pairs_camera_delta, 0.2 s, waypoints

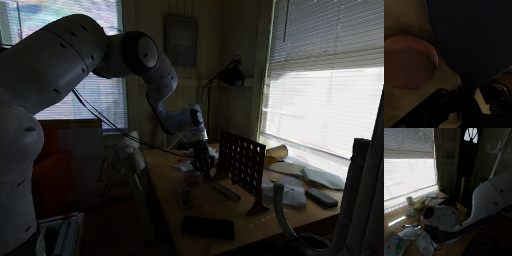R 69 227 878, 22 97 -10, 84 -13 53, 21. Camera 430, 2 -98 -21

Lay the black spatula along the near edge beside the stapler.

position x=-1 y=-7 z=-1 rotation rx=+0.0 ry=+0.0 rz=+0.1 grip=-21
